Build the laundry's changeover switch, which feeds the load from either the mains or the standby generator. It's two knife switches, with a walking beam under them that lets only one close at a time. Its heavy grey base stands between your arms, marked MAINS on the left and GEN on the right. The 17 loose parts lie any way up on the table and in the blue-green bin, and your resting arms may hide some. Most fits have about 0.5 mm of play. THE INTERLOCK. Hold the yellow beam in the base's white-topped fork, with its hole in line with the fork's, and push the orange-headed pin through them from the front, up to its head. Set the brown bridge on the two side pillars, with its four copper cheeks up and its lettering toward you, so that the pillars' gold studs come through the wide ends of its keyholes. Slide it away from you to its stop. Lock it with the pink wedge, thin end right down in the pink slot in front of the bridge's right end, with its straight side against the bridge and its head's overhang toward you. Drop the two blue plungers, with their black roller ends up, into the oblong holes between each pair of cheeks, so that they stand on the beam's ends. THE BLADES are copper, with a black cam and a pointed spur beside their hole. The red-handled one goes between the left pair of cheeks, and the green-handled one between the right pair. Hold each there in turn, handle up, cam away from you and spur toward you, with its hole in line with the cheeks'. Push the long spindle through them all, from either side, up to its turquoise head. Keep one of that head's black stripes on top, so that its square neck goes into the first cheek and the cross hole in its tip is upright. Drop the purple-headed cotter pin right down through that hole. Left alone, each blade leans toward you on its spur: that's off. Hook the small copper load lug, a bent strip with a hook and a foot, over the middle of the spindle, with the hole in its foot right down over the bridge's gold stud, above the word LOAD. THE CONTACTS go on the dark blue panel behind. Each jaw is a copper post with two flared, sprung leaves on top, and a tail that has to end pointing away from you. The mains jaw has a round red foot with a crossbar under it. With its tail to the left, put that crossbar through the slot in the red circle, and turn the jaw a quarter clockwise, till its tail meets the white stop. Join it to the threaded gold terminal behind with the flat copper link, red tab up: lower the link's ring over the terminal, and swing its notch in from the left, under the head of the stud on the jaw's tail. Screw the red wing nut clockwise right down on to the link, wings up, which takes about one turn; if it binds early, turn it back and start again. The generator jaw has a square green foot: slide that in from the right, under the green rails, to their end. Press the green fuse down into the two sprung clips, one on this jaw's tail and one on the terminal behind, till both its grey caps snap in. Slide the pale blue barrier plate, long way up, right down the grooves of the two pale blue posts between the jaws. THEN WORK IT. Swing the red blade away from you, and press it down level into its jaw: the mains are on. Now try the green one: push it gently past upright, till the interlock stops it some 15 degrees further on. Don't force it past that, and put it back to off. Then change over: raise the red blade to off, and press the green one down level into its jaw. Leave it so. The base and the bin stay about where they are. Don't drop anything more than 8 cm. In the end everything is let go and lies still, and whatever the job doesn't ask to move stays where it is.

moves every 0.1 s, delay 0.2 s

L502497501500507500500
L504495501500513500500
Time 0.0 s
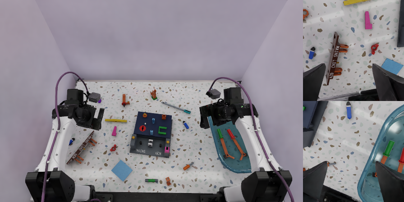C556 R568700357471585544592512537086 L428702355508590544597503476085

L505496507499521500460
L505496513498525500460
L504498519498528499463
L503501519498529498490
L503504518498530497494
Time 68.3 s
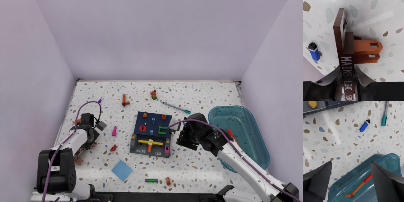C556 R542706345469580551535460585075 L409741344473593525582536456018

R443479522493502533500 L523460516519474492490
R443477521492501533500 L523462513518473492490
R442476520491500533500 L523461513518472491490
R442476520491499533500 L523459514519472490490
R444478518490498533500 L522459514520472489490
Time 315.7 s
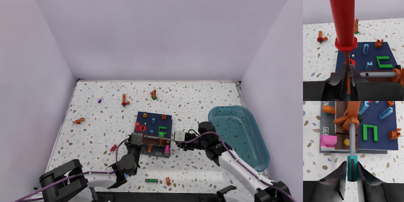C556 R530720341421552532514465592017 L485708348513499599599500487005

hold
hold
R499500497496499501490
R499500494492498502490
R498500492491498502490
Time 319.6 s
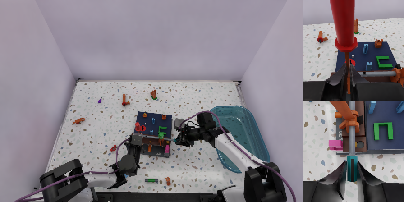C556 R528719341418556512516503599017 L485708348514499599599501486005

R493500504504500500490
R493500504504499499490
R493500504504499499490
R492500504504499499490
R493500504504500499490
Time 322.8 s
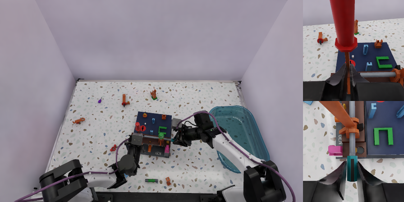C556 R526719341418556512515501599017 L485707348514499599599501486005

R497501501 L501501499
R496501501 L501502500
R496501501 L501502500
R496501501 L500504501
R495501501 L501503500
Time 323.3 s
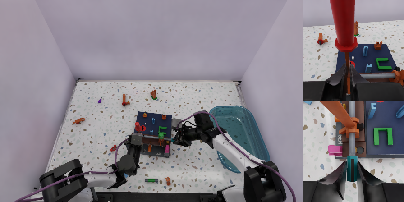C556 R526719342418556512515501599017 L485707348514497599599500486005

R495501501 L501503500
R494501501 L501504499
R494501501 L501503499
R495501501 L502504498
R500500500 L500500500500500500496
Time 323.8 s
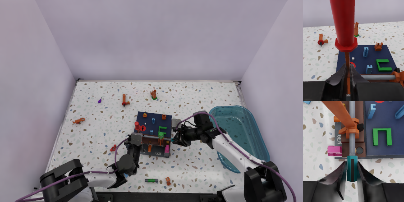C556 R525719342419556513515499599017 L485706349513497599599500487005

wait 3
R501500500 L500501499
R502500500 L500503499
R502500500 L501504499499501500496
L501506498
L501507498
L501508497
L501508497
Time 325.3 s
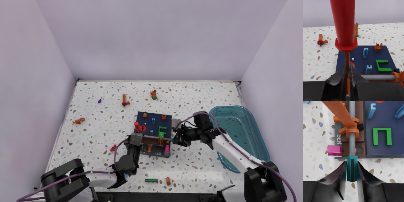C556 R525720342419556513515499599017 L485706349513496599599499487005

R498500500 L501507497498501502496
R498500500 L501507496498501502496
R497500501 L501507496498501502496
R497500501 L501508496
R496500501 L501508497
R496500501 L501509498
R495500501 L501508499
R495500501 L501508499
R494500501 L501506499
R494500501 L501505500
R493500502 L501504499
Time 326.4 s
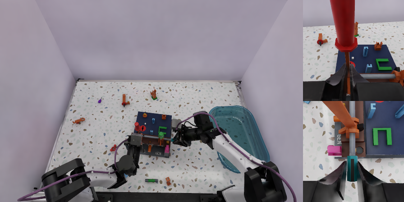C556 R525720342419556513516499599017 L485707348513497599599499487005

R493500502 L501504498
R492500502 L501504498
R492500502 L501504497
R491500502 L501505497
R491500502 L501506497
R488500503 L501504498
R485500503 L501502499
R484500503 L501502499
R482500504499499501490 L501502499
R500500500500500500490 L500500500500500500496
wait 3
R500500500 L501500499499501501496
R501500500499499501490 L502501498
L502501498
L501501498
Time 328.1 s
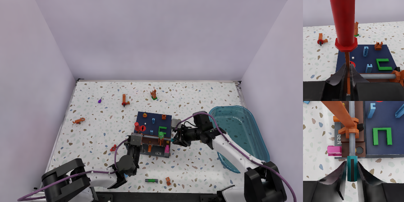C556 R525720342419557514516499599017 L485707348514497599599499486005

L501500500
R499500500 L501500501
L501499500
R498500500 L501498500
R498500500 L500498499
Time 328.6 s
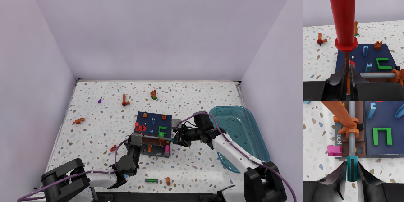C556 R526720342418556513516499599017 L485707348514497599599500486005

R497500501 L500497498
R497500501 L500498497
R496500501 L500499497
R496500501 L500500498
R495500501 L500501499
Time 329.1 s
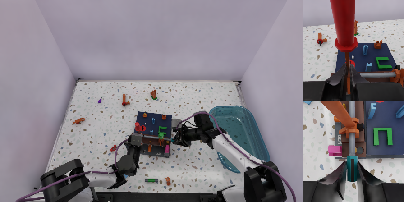C556 R525720342418556513515500599017 L485707348515498599599501485005

R495500502 L500501500
R494500502 L500500501
R494500502 L500499501
R493500502 L501498501
R493500502 L501498500
R492500502 L500497500
R492500502 L500497499
R491500502 L500498498
R491500502 L500499498
R491499502 L500499498
R488499502 L500499499
R485499503 L500499500
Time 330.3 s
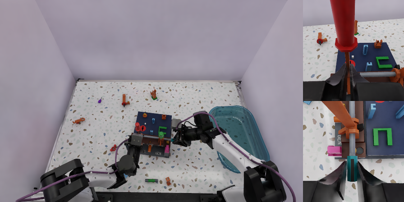C556 R525720342418556513515500599017 L485708348515498599599501485005

R485499503
R482499503
R482499504
R486500503
R487500503
R487500503
R487500503
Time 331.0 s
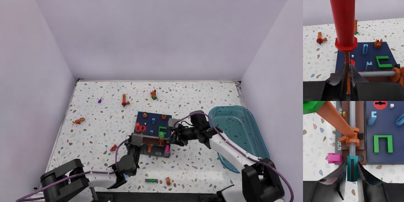C556 R521720342417555512514500599017 L485708348515498599599501485005

R489500502
R493500502
R495500502
R495500502
R495500501
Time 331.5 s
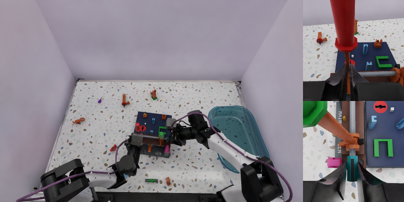C556 R519720343417554512514500599017 L485708348515498599599501485005

R496500501
hold
hold
hold
hold
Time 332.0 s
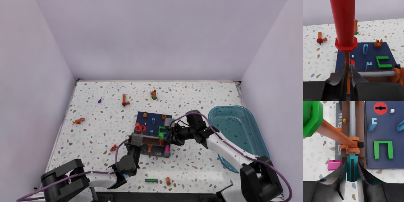C556 R518719343418555512515500599017 L485708348515498599599501485005

R501501501
R502501501
R502501501
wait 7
L500499498505500499495
L500499496511500498496
L500499495511500498526
L500497496508501499526
R500500500 L500500500500500500523
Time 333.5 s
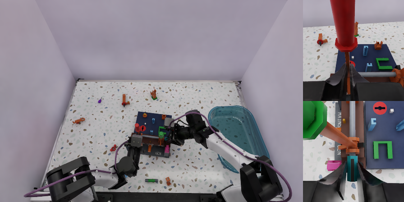C556 R518720343418556512515500599017 L485708348513492599599499487007

L500500500500500500500
L499504500
L499507500498499504500
L498508501498499505500
L498509501498499505500
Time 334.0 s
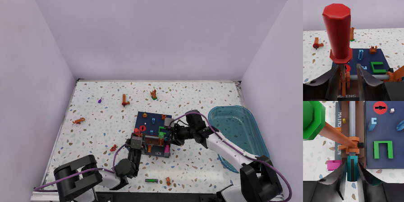C556 R518720343418556512515500599017 L487706347516489598599495484030

L498509501498499505500
L497509501498499505500
L497509501497499505500
R501500500 L497509501497499505500
R502500500501499500490 L498509500497499505500
L499509500498499505500
R501500500 L498508500498499505500
L498507501498499504500
L498506500498499504500
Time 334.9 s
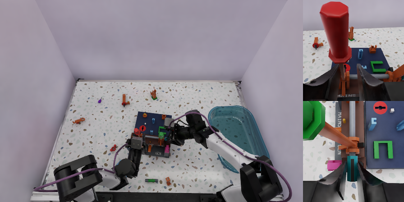C556 R518720343418556512515500599017 L487707347516489598599496483030

L499504500
hold
L498499500
L499498500
L499497500
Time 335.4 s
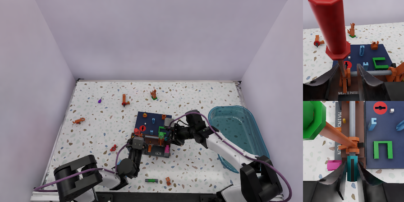C556 R518720343418556512514499599017 L487709347516492598599500484030

L500497500
L500497500
L500497500
L500498500
L500497500
L500498500
L500498500
L500498500
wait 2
R499500499
R499500500
R498500500
R498500500
R497500501
R497500501
R496500501
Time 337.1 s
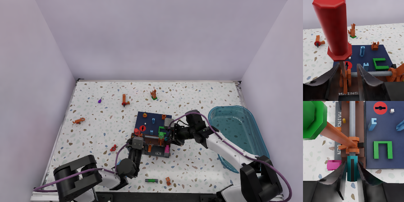C556 R518720343418556512514499599017 L487708347516492598599499484030

R495500501
R495500501
R494500502
R493500502
R492500502
R492500502
R492500502
R491500502
R491500502
R491500502
R492500502
R492500502
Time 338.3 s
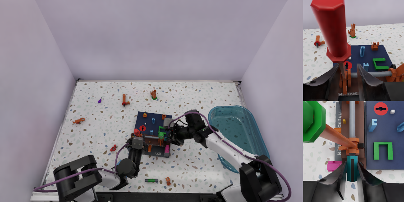C556 R517720343418556512514499599017 L487708347516492598599499484030

R493500502
R496499502
R496499502
R500500500
R500500500500500500490
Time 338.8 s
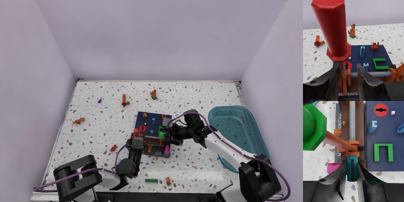C556 R516720343418556512514500599017 L487708347516492598599499484030

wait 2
R500500500500500500515 L496500497500498501500
R500500500500500500515 L491500494500497502500
R500497499500500500514 L486502486500495505500
R502493500 L482505478499495509500
R504485501 L489516475496498516512
R505478500 L495525477494500521512
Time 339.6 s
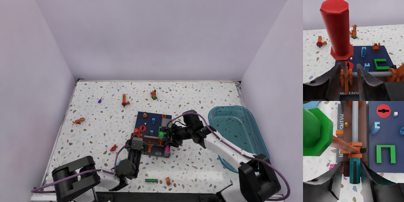C556 R515720342418557510513501599031 L486707344514491599599501486030

R510470503501505499500 L503535483492502526509
R517467504500509497500 L507545486491503531500
R530468508499517495500 L516545488491507532500
R542474511497523493500 L525543488491511531500
R547483510495525492500 L536525489494513523500
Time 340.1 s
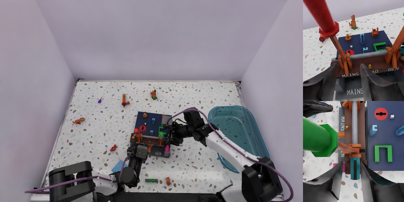C556 R516712342419558513516501599031 L488714337520500598596522480041

R546489510495525492500 L541511490496515515500
R542491508495523492500 L544503490497516510500
R532493506497517494500 L533505492497512508500
R532491505498517495500 L532500491497512506500
R534490505498518495500 L533495491498512505500
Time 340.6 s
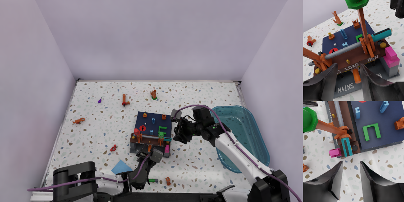C556 R528708344429565527540506592031 L502715334535507593588533465041

R538488505498520495500 L539488490498514503500
R532489505500517496500 L532489491499512502500
R532489503500517496500 L530485489499512501500
R533490502499518496500 L530483487499513501500
R538490501498520495500 L535476486499514499500
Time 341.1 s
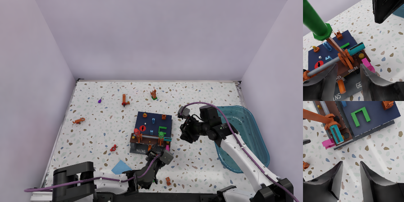C556 R536706345437569535554507584031 L514711331547508588582533453041

R533491502499517496500 L529480488499512499500
R532491500499517496500 L527479488499512499500
R533490499499518496500 L526478487499512499500
R537489498499520495500 L529470486499513497500
R532490499500517496500 L524474488500511496500
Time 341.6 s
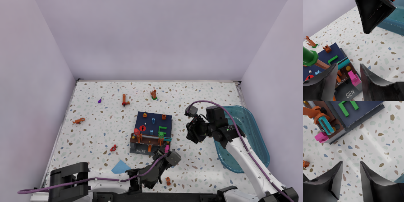C556 R545705344446573542568509573031 L524702328559507580576530442041

R532490497500518496500 L517471493500509494500
R533491496500519496500 L512469498499507492500
R537490494499521495500 L511460502499506489500
R532491496500517496500 L509464503499505489500
R532492494499517495500 L503463509499503488500
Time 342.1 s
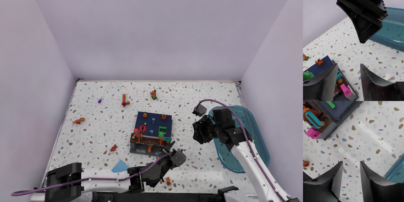C556 R553703342456575549581508559031 L531689325568500573571525434041

R532492493499518495500 L499466512498503488500
R536491491499521495500 L497459516498502486500
R531491493500518496500 L497464512498502487500
R532491491500518496500 L496462511499503486500
R532492490500518496500 L494463510499503487500
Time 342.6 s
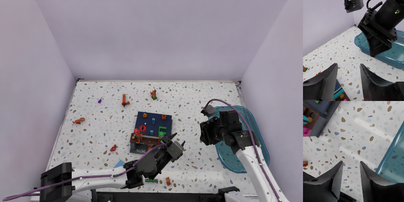C556 R562701339468578553590507543031 L530675330568490572573515433041

R535492488500521495500 L492458514500503486500
R530492490500517496500 L493462511500502487500
R529492488500518496500 L491462510501503487500
R530492487500519495500 L489463509501503487500
R533492484500521495500 L486458512501503486500
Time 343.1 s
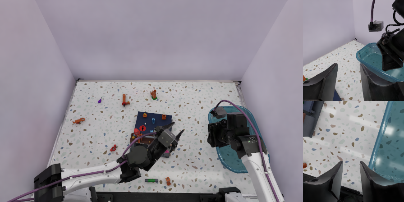C556 R569699336478580556596506528031 L527662334567479571574506433041

R529492487500518495500 L488462509501502487500
R530493486500518496500 L486460509502502487500
R530494485499519495500 L484463509502502488500
R532495482499521495500 L479461513503502487500
R527494485500517495500 L483466510502502489500
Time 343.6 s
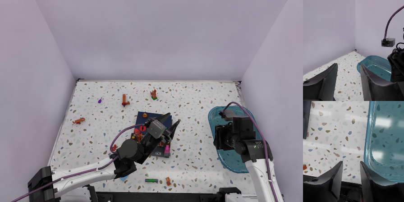C556 R576698331490581557599505510031 L521651339564470571574499433041

R525494487500516496500 L481478515502499492500
R523495489500515496500 L480491522500497495500
R523495489500515497500 L476502531499493497500
R520495491500512497500 L476512534498492500500
R516495493501509497500 L481521533497493503500
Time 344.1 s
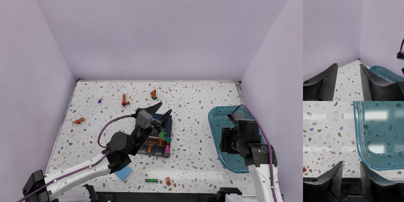C556 R581697327500583556600503495031 L512643347557463573578495438041

R513496496501507496500 L484530533496494505500
R511496497501505496500 L492531525495497505500
R511496497501505496500 L495537528494497508500
R511496497502505496500 L497541531493497510500
R509496498502504497500 L494546538492496512500
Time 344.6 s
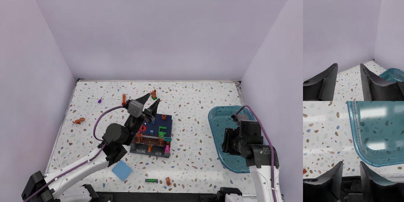C556 R583697326503583556599503490031 L503646358550464579584497446041

R507497498501503498500 L497542531492497511500
R504499499 L496542530492497511500
L494540530492497511500
L490542536492496512500
L492537531493496511500
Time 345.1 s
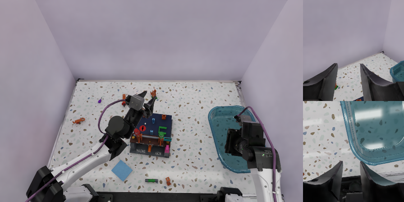C556 R586695325508581557599500486031 L499656368548474584587502451041

L492535529493497511500
L490531529493497510500
L484532534493496510500
L487529529493497508500
L487533527492497509500
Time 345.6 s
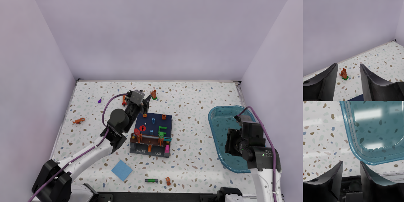C556 R586695325508582557599500486031 L493666379544485588590509456041

L486533526492497509500
L481534530492497509500
L484530526493497507500
L482533525492497507500
L482533523492498507500
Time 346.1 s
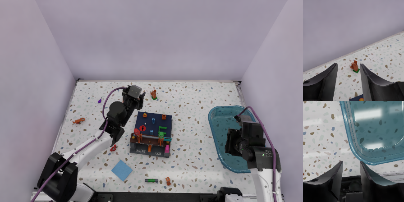C556 R586695325508582557599500486031 L485677389540496592591514461041

L476534527492497508500
L480530523493497506500
L480532521492497506500
L480533520491498506500
L474535523491497506500
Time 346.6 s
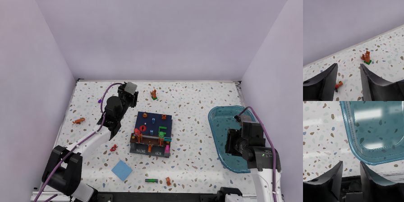C556 R586695325508582557599500486031 L478686396536506593592517464041

L477530520492498505500
L477533517491498505500
L477533516491498505500
L472535519490497505500
L476532516492498504500
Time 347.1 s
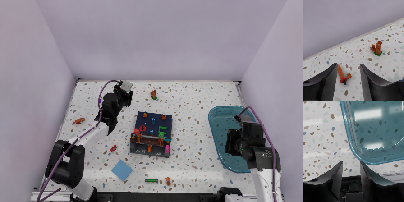C556 R586695325508582557599500486031 L468695402531515594592519466041

L474534514491498504500
L474535512491498503500
L469537514490498503500
L474532512491498503500
L473534510490498503500
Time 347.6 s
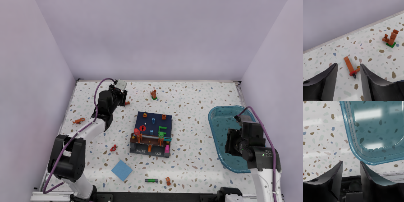C556 R586695325508582557599500486031 L457704407526524593593520469041

L473534508490498502500
L468537509490498502500
L473533508491498502500
L472535505490499501500
L473534504489500500500
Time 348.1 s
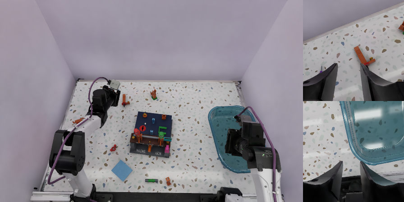C556 R586695325508582557599500486031 L445714410521534592594520472041

L467536504488500498500
L472533503489500499500
L470531501489501497500
L470527500489501495500
L463524501489501494500
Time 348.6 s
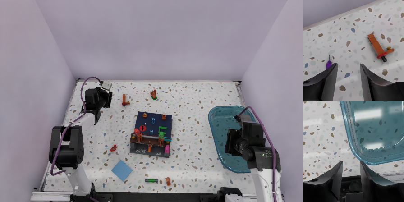C556 R586695325508582557599500486031 L434723411519543588595517472041

L468522500490500495500
L469522500491500495500
L471522500493500495500
L469521502494499495500
L474519501495498496500
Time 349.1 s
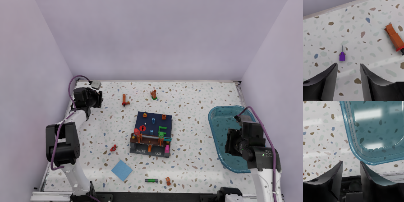C556 R586695325508582557599500486031 L421726412519548586596510473041

L484524501494499497500
L496528502495501497500
L500531503495501497500
L501530502495501497500
L501524503497501498500
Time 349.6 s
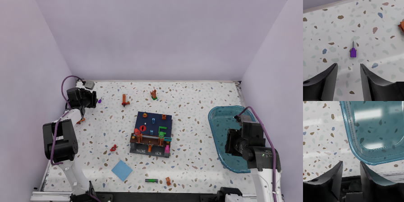C556 R586695325508582557599500486031 L413731413517551584597506476041

L501518503
L501516504499501498500
L502517504
L502519503498501498500
L502519503498501498500
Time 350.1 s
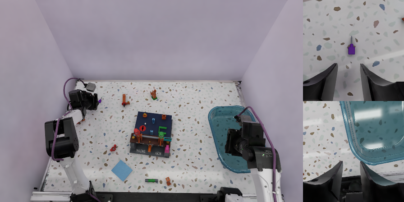C556 R586695325508582557599500486031 L413736413518553583597505476041

L502516503
L502512503
L502509504
L502508504
L502508503
